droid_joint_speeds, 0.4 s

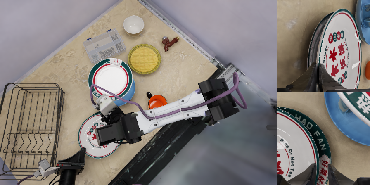R joints 63 109 82 -40 34 57, 254 42 90, 64 3 -77, 0 -100 -5, 19. L joints 17 64 15 6 44 -26, 250 246 64, 70 -51 -49, 4 -66 75, 4. Camera 139 -1 767, 18 -16 -97, -69 -72 -1

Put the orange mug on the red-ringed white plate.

[-0.01, -0.25, -0.04, -0.31, 0.08, 0.08, 0.67, 0.08, 0.05, -0.02, 0.10, 0.16, -0.08, 1.00]
